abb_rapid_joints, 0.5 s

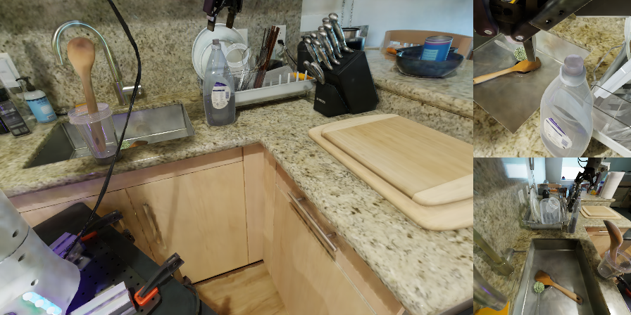R joints 14 23 -20 -78 28 95 -101, 666 79 305, -4 35 -94, 100 5 -2, 89. Camera 54 -431 363, 66 52 -55, 59 -81 -6
MoveAbsJ [14.0,23.0,-19.5,-77.6,28.0,95.1,-101.4], vmax, fine, tool0;
g_MoveTo 88.8;

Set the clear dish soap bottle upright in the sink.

MoveAbsJ [16.3,20.6,-19.1,-86.3,27.4,103.2,-101.8], vmax, fine, tool0;
